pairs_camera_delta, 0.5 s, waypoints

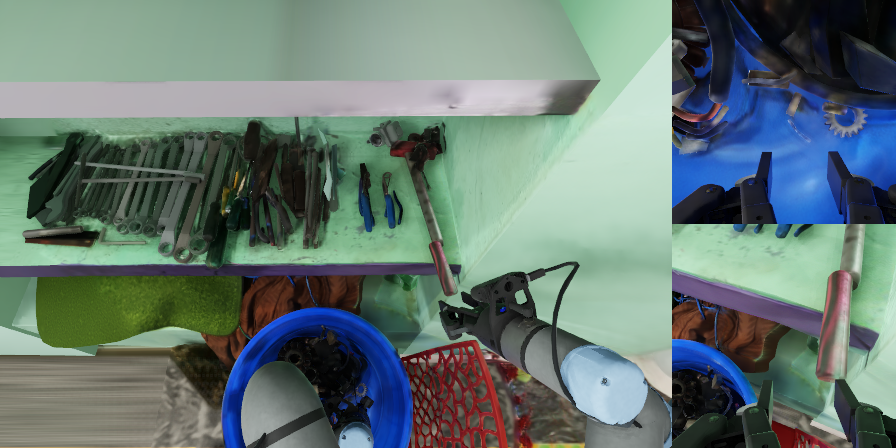R 228 151 700, -26 -11 96, 93 -30 21, 44. L 58 565 1090, 4 27 96, 61 -77 19, 40. Camera 756, 0 -48 -87

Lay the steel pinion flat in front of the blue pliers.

R: position x=+0 y=+0 z=+0 rotation rx=+0.0 ry=+0.0 rz=+0.0 grip=-1 | L: position x=+5 y=-8 z=+20 rotation rx=+1.7 ry=-1.4 rz=-2.7 grip=-1
